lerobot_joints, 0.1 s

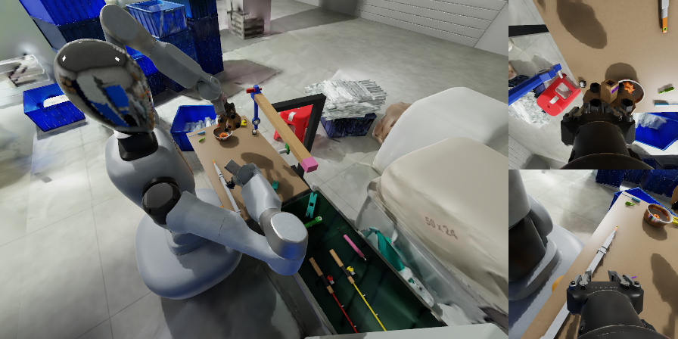R joints -153 -41 94 126 38 -20 -30, 272 37 458, -9 61 -79, 88 42 22, 39. L joints 77 69 -32 -125 -44 22 30, 450 341 622, 45 32 -83, -87 38 -32, 29. Camera 75 -585 1304, 32 57 -76, 87 -49 0
{"right_j1.pos": -152.5, "right_j2.pos": -40.9, "right_j3.pos": 94.4, "right_j4.pos": 125.6, "right_j5.pos": 37.8, "right_j6.pos": -19.5, "right_j7.pos": -30.4, "right_grip.pos": 38, "left_j1.pos": 76.8, "left_j2.pos": 68.6, "left_j3.pos": -32.1, "left_j4.pos": -125.3, "left_j5.pos": -43.8, "left_j6.pos": 21.7, "left_j7.pos": 29.5, "left_grip.pos": 28}

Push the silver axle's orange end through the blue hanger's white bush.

{"right_j1.pos": -154.9, "right_j2.pos": -37.1, "right_j3.pos": 94.1, "right_j4.pos": 128.4, "right_j5.pos": 43.3, "right_j6.pos": -22.5, "right_j7.pos": -24.4, "right_grip.pos": 39, "left_j1.pos": 76.8, "left_j2.pos": 68.6, "left_j3.pos": -32.1, "left_j4.pos": -125.3, "left_j5.pos": -43.8, "left_j6.pos": 21.7, "left_j7.pos": 29.5, "left_grip.pos": 0}
